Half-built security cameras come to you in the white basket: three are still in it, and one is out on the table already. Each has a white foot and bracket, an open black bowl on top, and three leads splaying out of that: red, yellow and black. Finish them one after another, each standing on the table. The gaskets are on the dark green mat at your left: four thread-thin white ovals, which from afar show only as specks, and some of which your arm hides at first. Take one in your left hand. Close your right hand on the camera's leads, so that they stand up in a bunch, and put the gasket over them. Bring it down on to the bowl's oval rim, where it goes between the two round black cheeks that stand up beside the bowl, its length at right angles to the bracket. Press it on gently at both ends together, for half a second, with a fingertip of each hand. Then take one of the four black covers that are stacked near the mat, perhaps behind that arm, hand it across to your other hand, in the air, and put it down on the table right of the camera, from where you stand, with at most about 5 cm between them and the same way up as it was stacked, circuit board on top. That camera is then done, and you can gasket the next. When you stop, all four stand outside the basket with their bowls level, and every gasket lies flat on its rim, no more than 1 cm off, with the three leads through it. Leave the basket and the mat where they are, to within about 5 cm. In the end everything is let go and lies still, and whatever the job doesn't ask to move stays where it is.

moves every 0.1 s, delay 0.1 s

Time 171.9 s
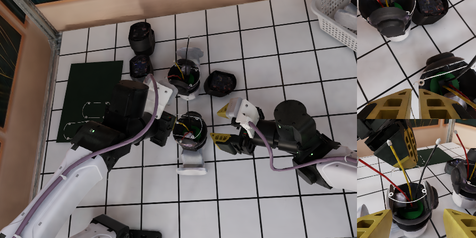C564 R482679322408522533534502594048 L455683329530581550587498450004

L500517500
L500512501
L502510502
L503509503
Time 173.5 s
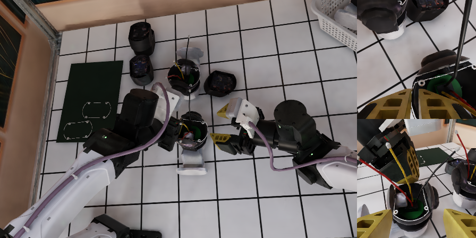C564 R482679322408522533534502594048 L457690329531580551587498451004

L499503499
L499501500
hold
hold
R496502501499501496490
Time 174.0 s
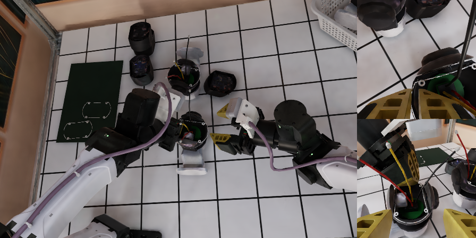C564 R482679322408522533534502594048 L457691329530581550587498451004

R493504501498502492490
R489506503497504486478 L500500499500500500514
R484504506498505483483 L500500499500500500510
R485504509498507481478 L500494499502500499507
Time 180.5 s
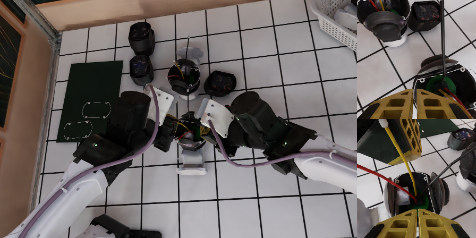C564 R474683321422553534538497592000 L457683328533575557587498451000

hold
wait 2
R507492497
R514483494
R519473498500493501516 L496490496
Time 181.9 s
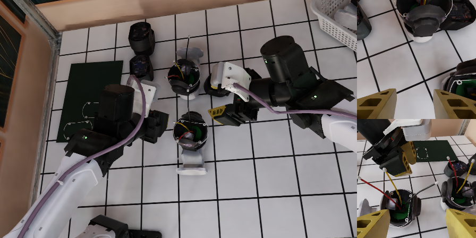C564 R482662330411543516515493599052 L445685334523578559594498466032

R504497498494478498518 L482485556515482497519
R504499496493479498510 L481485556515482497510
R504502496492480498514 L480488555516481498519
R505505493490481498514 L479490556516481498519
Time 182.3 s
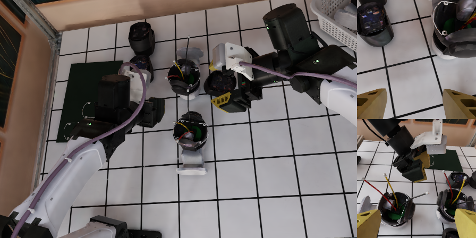C564 R483655335409542502498491600073 L438689345513576564598499481055

R505506492490483498508 L480491553516481498510
R505508490489485498508 L482494548515482498515
R505510488489488497507 L485493543515483499515
R504511488489490497500 L487493538515485499509
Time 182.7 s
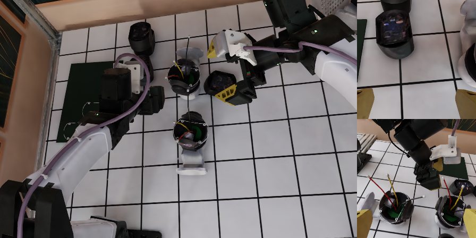C564 R484651338409541489484490598090 L432695356502572570600500497083

R503512488489492497500 L489493533514487499500
R503512489489493498500 L490491528512489499500
R502512491489494498500 L491492523510490499508
R502512493489494498500 L492494520509491500508
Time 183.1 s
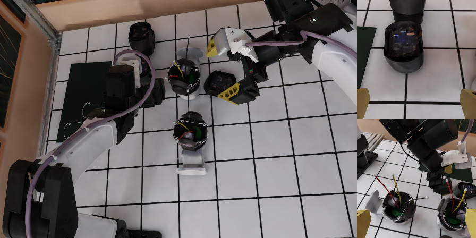C564 R485651337410541485479490597090 L430697362496568573600500505085

R502511494490495498500 L492495518508492500505
R502511493490495498500 L493495518508492500500
R502511492489495498500 L493496517507493500500
R502510492489495498500 L493496516507493500500
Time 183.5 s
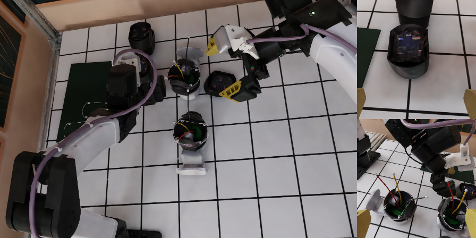C564 R485650338411541483477490597090 L429699364493566575600501509091

R502511492489496498500 L494495515507494499500
R502513491489496498500 L495492513507494499500
R501513491489497498500 L495491512506495499500
R500513492489497498500 L496491510506495500500
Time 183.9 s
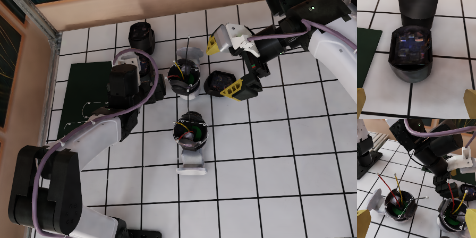C564 R485650338411542481475490596090 L428700365491565575599500511091

R500512493490498498500 L496492510505496500500
R501511493490498498500 L496492510505496500500
R501507493492499498500 L498493508504497500500
R501503494495499499500 L498493507504498500500
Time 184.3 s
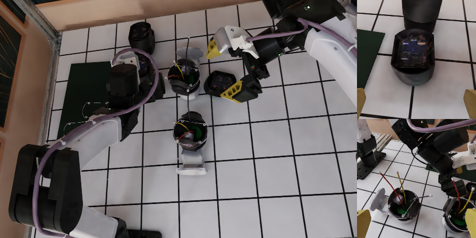C564 R485652337412541477473496596090 L427700366489564576599500514091

R501500495 L500493506503499500500
R501499497 L501495505
L501497503
L501497502
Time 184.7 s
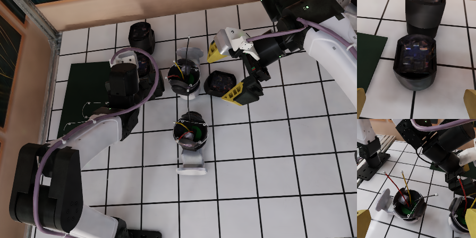C564 R486653336412541475472500596090 L427699367488562578599500515091

L501498501
hold
hold
hold
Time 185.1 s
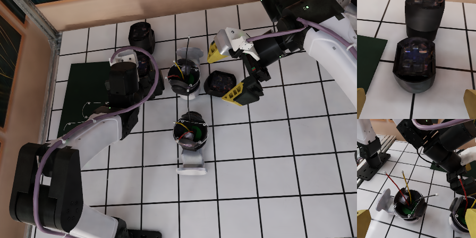C564 R486653336412541475472500596090 L427698368488561578599500515091

hold
L499501510502501500500
L498502521505502499500
L497503530507503499500
L498502530507505499500
L501499528507506499500
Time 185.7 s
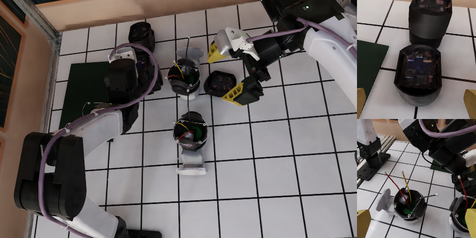C564 R486653336412541475472500596090 L425700373486559579598499517091

L504496524507507500500
L505496519506506500500
L505501512504506500500
L504505508502505500500
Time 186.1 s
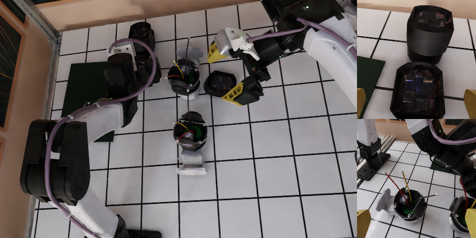C564 R486653336412541475472500596090 L424700380488555583599498515091

L504508505500505500500
L504509504499504501500
L504508504499504501500
L504507503500504500500
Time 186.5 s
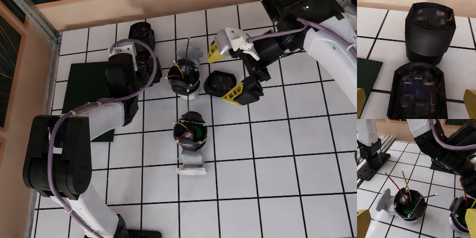C564 R486653336412541475472500596090 L424702381489555583599498515091

L504505502500504500500
L504503502500504500500
L504502501500504500500
L503502501500504500500
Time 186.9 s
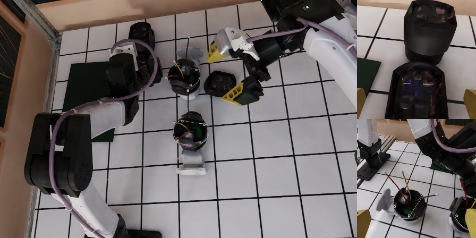C564 R486653336412541475472500596090 L424703382489556582599498514091

L503502501500504501500
L503502501500504501500
L503502501500503501500
L503502500
hold
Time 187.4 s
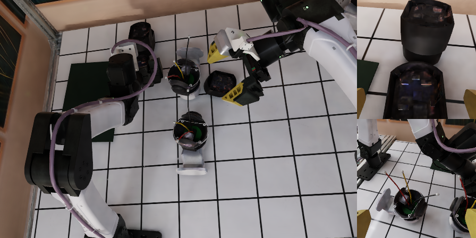C564 R486653336412541475472500596090 L424704382491555583599498512091

hold
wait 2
L500508498498500500500
L500514497496500500500
L500518496495500500500
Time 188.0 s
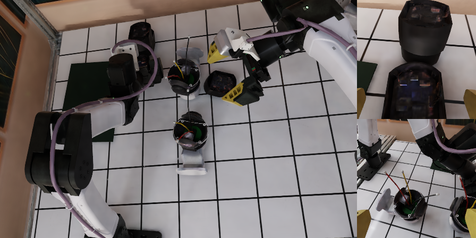C564 R486653336412541475472500596090 L425704382492555583599499511091

L500516496496500500500
L499512497496500500500
L499511497497500500500
L499511497497500500500
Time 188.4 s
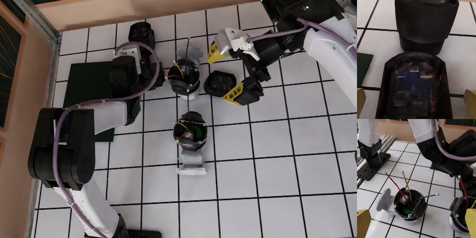C564 R486653336412541475472500596090 L425709382492558581599499511092

L499511496497499500500
L499511496497499500500
L499508497
L499506497
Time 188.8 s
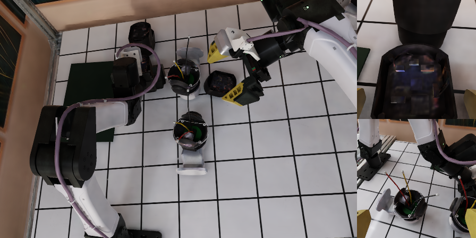C564 R486653336412541475472500596090 L425712381492560579599499510092

L499504498
L499503498
L499502498
L499502498
L499502498
L499502498
L499502498
L499502498
L500502498
L500502498
L500502498
L499502498
L499502498499500500460
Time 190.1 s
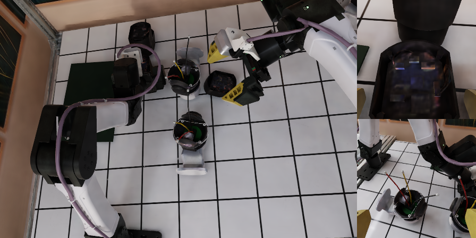C564 R486653336412541475472500596090 L425712381492561579599500510092

L500502498499500500460
L500496495500500500468
L500490491501500500481
L501478484503501500481
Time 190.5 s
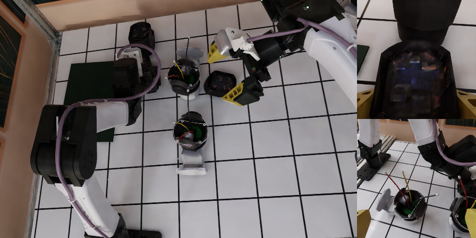C564 R486653336412541475472500596090 L425712381492561579599499510061

L501467478505501499481
L506453479505508499490
L511444485505515499490
L516441485503521500490
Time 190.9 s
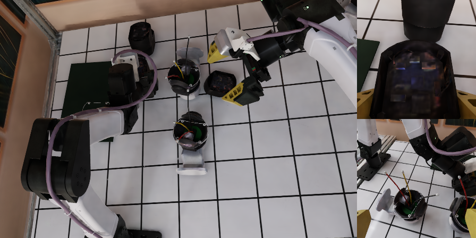C564 R486653336412541475472500596090 L425705375494558581600498509061

L517445481500526502490
L519448478497529503490
L522445479497531503490
L523440480498532503490
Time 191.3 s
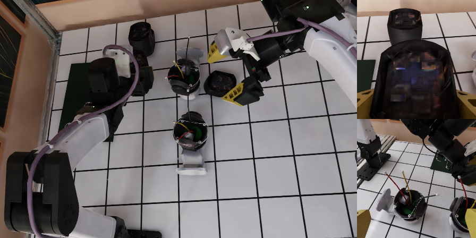C564 R486653336412541475472500596090 L428690371511557581599497489061

L524438478499533503490
L525443473499533503490
L527447468498533502490
L529453463498533502490
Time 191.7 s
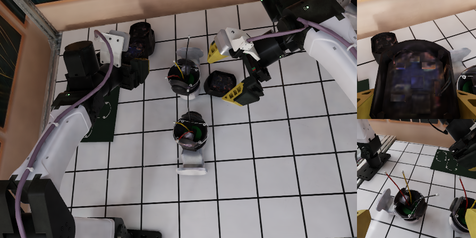C564 R486653336412541475472500596090 L433673368531558575593499463061

L530455460498533502490
L532460455499533502490
L533463452500533501490
L526473460500525500490
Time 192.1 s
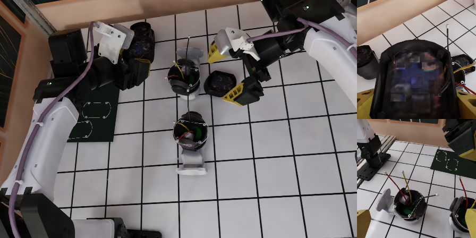C564 R486653336412541475472500596090 L440663361549561563579499439061

L528476458500525500490
L531478455501526500490
L529477459502523499490
L533477456503524499490
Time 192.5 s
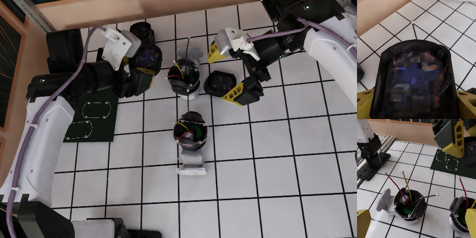C564 R486653336412541475472500596090 L445661353559563550566497425061

L533478454503524499490
L531479457503523499490
L528479459503521498490
L524480462503519498490
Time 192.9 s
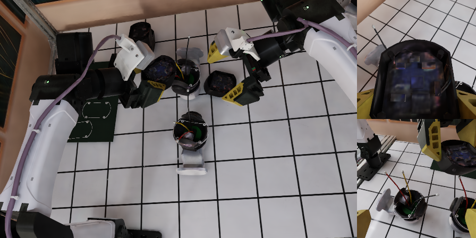C564 R486653336412541475472500596090 L453660344567564539552498415061

L522480465503517498490
L520480468503516497490
L516480472503513497490
L514480474503512497490
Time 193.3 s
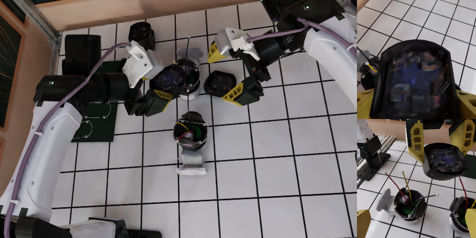C564 R486653336412541475472500596090 L458659338570564531542498409061

L514480475503511497490
L514480475503511497490
L513480476503511497490
L513480476503510497490
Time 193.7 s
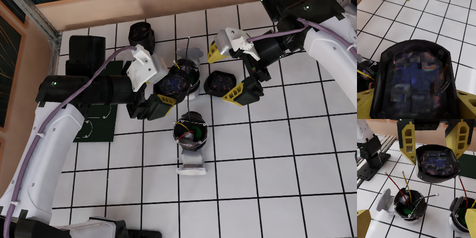C564 R486653336412541475472500596090 L460659336572565527537498407061

L511479478503509496490
L510480480502508496490
L508480482502507496490
L507481483502507496490
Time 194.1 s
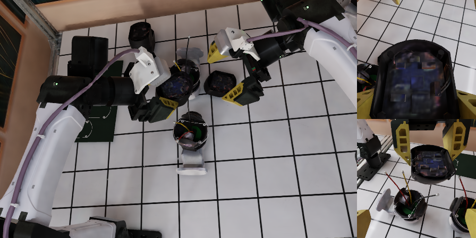C564 R486653336412541475472500596090 L462659334572564525534498406061

L507481483502506496490
L507481484502506497490
L506484486502505497490
L504489490501504498490
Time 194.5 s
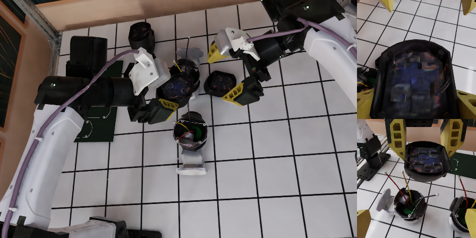C564 R486653336412541475472500596090 L463656332574563523531499405061

L502498494
L500502498
L500502500
L500502501
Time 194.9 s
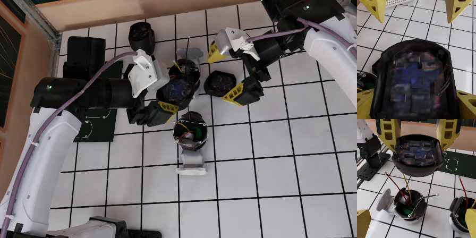C564 R486653336412541475472500596090 L464654329576561521528499404061

L500502502
L500502502
L500502502
L500501502
L500502502
L500501502
L500501502
R489500497 L500501502
R478500493500501500500 L500501502
R470500491 L500501502
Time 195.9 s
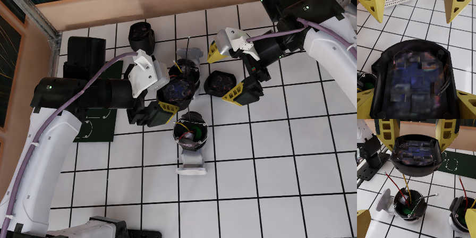C564 R485653336412541475473500596090 L464654329576561521528499404061

R466495489 L500501502
R469491494502501502500 L500501502
R476492498502502502500
R485494502502503501500
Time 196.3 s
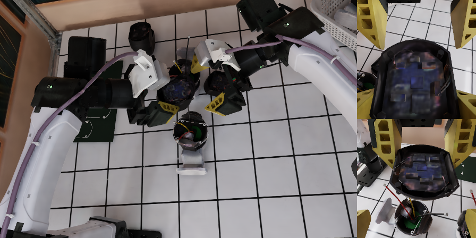C564 R476654331413541474472501596090 L464654329576562521528499404061

R487495501
R487494500
R487494498
R487494497
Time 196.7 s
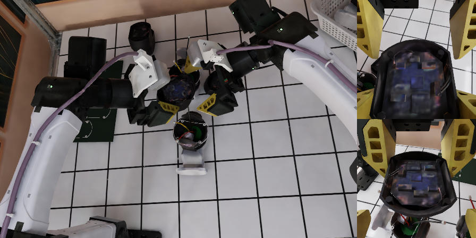C564 R473654332412541475473501596090 L464654329576562521528499404061

R487495497
R488495498
R489495498
R492496499
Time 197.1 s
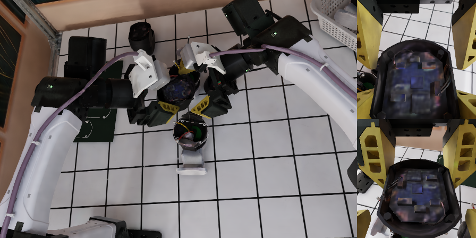C564 R470654331412541475473501596090 L464654329576562521528499404061

R494496500
R495496500
R496497500
R496497500
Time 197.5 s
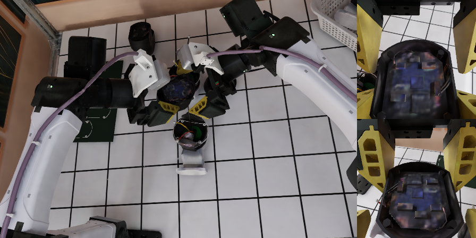C564 R469654330412541476474501596090 L464654330576562521528499404061

R496497500
R497497499
R498497499
R499498500
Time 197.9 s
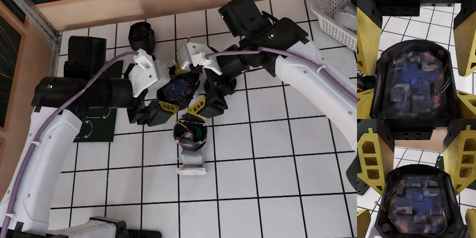C564 R468654330412541476474500596090 L464654330576562521528499404061

R500497500
R500498500
hold
hold
